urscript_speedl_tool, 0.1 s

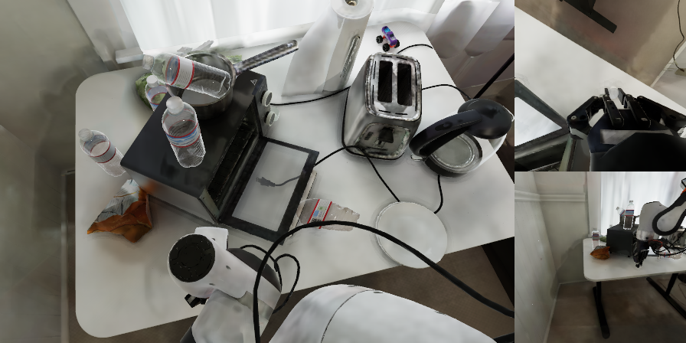R -96 816 75, -1 100 -1, -74 -1 -67, 27. Camera 856, 0 91 41, 100 0 0

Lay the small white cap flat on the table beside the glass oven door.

speedl(in_tool([-0.001, 0.001, 0.027, 0.00, 0.00, 0.00]), a=5)
rq_move(255)
